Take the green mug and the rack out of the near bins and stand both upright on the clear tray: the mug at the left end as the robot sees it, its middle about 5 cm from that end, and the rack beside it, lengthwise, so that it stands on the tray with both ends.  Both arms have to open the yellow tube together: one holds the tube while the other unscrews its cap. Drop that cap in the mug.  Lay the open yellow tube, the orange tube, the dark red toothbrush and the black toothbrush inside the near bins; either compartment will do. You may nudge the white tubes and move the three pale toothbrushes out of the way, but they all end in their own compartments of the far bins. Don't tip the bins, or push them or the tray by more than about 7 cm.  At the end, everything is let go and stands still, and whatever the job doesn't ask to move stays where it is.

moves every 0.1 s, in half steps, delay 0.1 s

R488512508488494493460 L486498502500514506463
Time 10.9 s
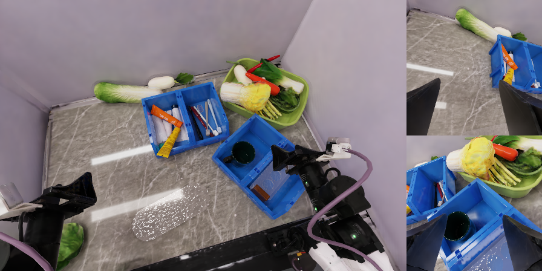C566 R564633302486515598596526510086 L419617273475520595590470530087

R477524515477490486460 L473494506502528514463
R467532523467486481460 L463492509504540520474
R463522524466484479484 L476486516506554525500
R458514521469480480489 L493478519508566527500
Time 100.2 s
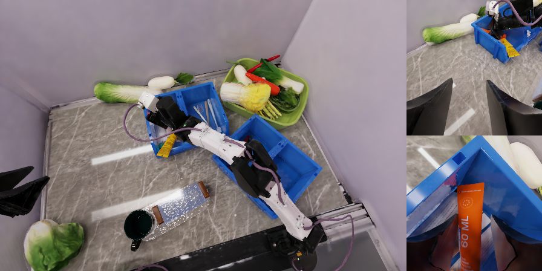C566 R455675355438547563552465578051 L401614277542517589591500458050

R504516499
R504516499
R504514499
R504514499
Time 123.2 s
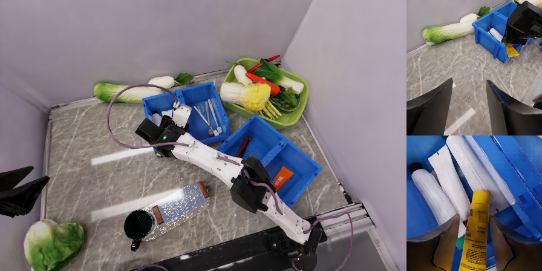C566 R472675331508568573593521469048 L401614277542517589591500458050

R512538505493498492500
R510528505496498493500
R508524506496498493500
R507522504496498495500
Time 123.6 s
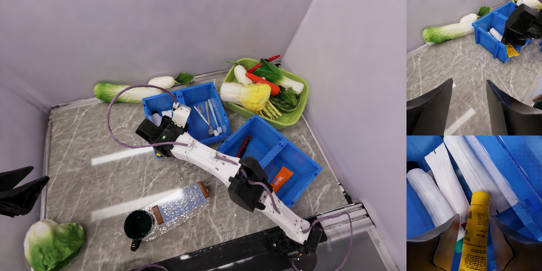C566 R472677332509569572593519469048 L401614277542517589591500458050

R507522504496498495500
R507520504496500495500
R507520504496500495500
R507520502
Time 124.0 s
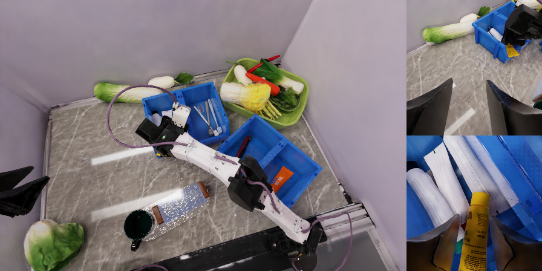C566 R472678332510569572593518469048 L401614277542517589591500458050

R506514500
R504506499
R504504499
R504504499
R504504499
R504504499
R502504499
R504504499
R502504499
R502504499
R504504499
R502504499
R502504499
R502504499
R502504499
R502504499
R502502499
R502504499
R502502499500500500460
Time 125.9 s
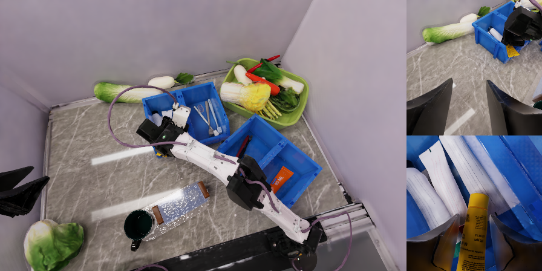C566 R472680332511569571594517470048 L401614277542517589591500458050

R502502499500500500460
R502502499500500500464
R498502499500498500474
R497500497500498500475
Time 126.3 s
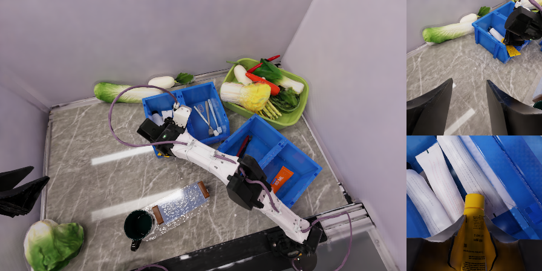C566 R473680332511570571594517469026 L401614277542517589591500458050

R497500497500498500475
R494480500501498504490 L530508501509510508500
R492462502504498505490 L559516503517522516500
R492462502504498505490 L557514502517520516500
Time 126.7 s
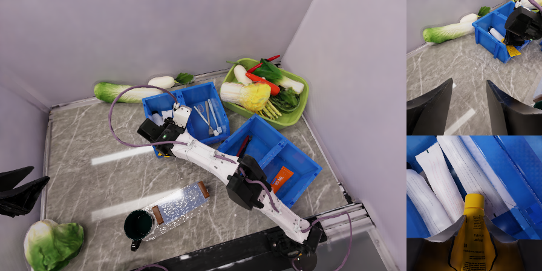C566 R473680333511569571594517469026 L401615277542517589590501457050

R494432500504498507490 L570504504523526520500
R498402499505498509490 L569498506528528525500
R498394499507498510490 L564502504527528521500
R501372496507496510490 L570506504528530523500
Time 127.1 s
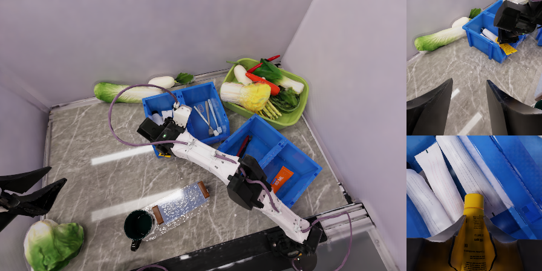C566 R474678332512571570594514469025 L412619277551513585584512447050

R501350498512496513490 L568504504530530524500
R496348501513496517490 L556502504525524520500
R491358505517498520490 L538496501519516515500
R493368504517498520490 L525492501516512512500
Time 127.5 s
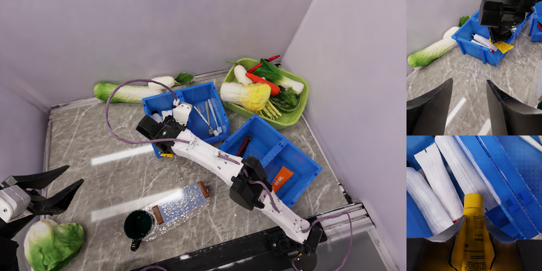C566 R476674330513572569595512470025 L419620277559510580578522441050

R491370505518486519490 L548502500522520516500
R491364505523472520490 L577514500527530521500
R490362503528458523490 L596520500533536526500
R478352509537450531490 L599516501536538529500
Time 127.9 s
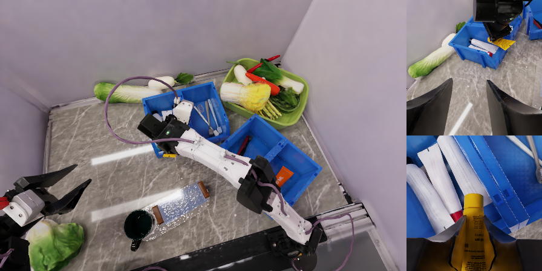C566 R479669328510572569597509477025 L426622278565508576571531436050

R462362520536462535490 L565504501530526524500
R460372514538460535490 L563504502532526524500
R466386506538456535490 L567510501533526526500
R485404484537450531490 L587520499535534527500
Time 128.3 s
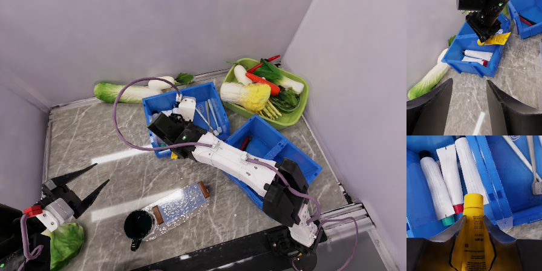C566 R481663326490567573599515499024 L438625278576506565555548432050

R487390477538446535490 L594522499538536528500
R483376480541444538490 L590522500540534530500
R482374481541444540490 L587524503538532530500
R485380477543444537490 L585530505538532528500
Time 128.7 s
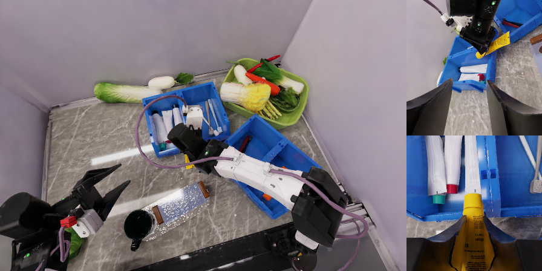C566 R485664319472564571596518522024 L451626277586506551537564432050

R487384472543442537490 L584536508536530529500
R490388467542442535490 L582540509533528527500
R488386466541440538490 L584538508534528529500
R483382465541440538490 L583534510534528529500
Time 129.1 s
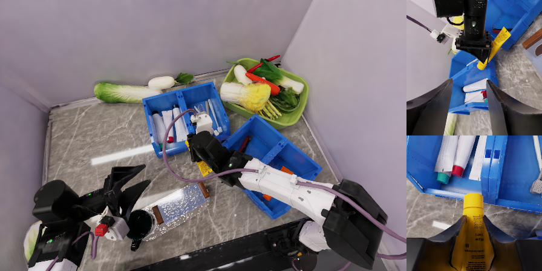C566 R491663311451558565586521546024 L465631277593509536516578439050

R482382462541438540490 L583528512537528531500
R483386459543438539490 L583524512537528531500
R487390456543436537490 L582526509537528531500
R488390453543436537490 L584530508536528529500
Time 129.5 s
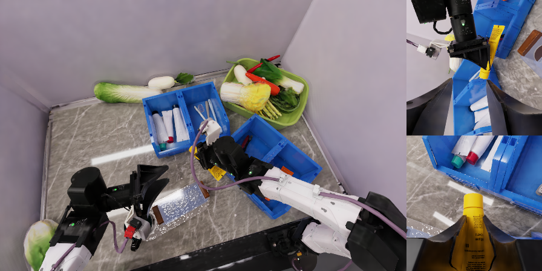C566 R496661303430549552568523570024 L481635278596518520493588454050

R487386452543436537490 L583532506536530529500
R491386449543434539490 L556524506526520523500
R494388445543434539490 L529514506517510516500
R497394442543434537490 L507506504511502509500
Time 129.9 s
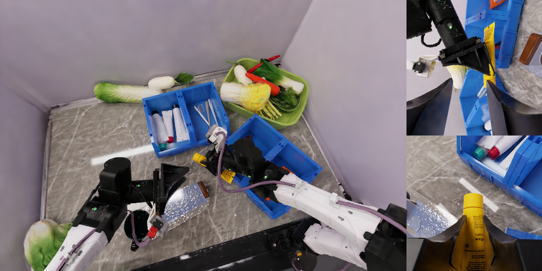C566 R499658297417541537549522584024 L490639278596525511480592467050

R500398439544432535490 L503504503506500505500
R490404455539448532490 L505502503
R493410456538450530490 L504502501
R494416460536454529490 L504502501
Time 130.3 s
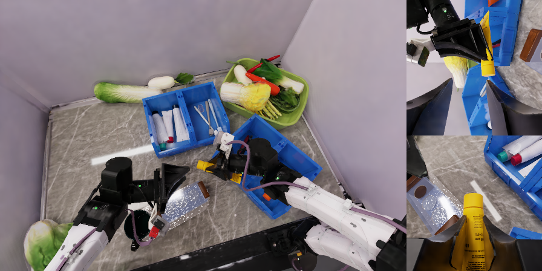C566 R502654290407532519526519595024 L490639278596527511478593470050

R500420460535456527490 L506500500
R497424470531464526490 L504500501
R496426472530468524490
R494432475528470523490
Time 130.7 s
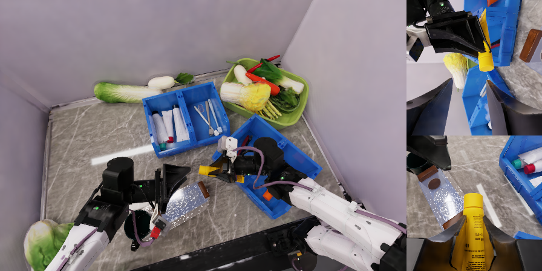C566 R504652285404526506511515598024 L491640278595528511477593470050

R497434476527472521490
R499436477527472521490
R501438475527474519490
R503442474525474520490
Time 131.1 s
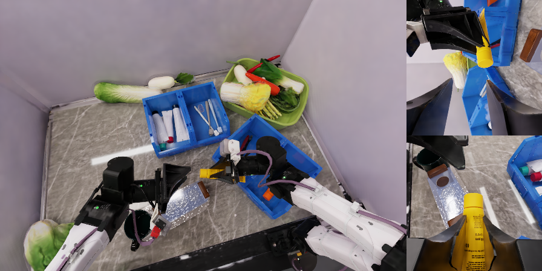C566 R505650283403523498501512599024 L491640278595528511477593470050

R499446477522478516490
R497450482519482515490
R495454489519486513490
R495454491517488514490
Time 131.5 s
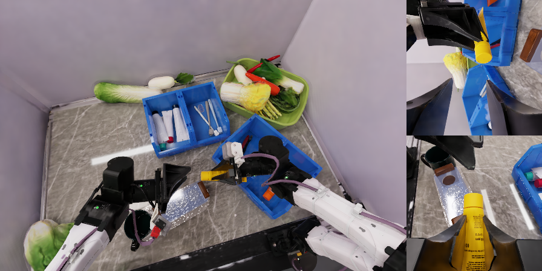C566 R506649281402521492494508599024 L491640279595528511477593470050

R494452494517490514490
R494452495516492512490
R493456498516494512490
R494462500514496510490
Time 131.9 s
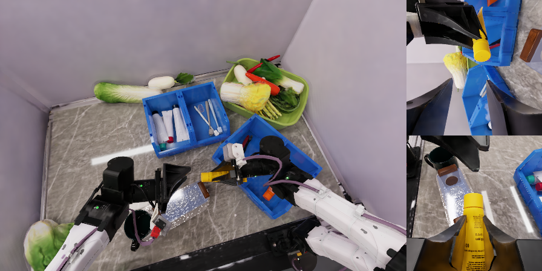C566 R506647279402519490491506599024 L491640279595528511477593470050

R493472504509496508490
R494480506506498505490
R494486506
R495494506
